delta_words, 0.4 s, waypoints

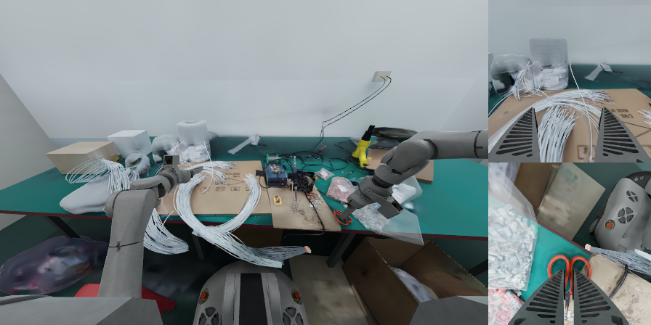R 461 543 427, -10 98 18, -88 0 -48, 14. L -293 393 619, 0 35 94, 100 0 0, 118. Base. Camera 573, 0 50 86, 100 1 0

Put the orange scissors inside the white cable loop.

R right 3 up 22 near 2 tipaway 0 close 9 L right 0 tipaway 0 B500500500
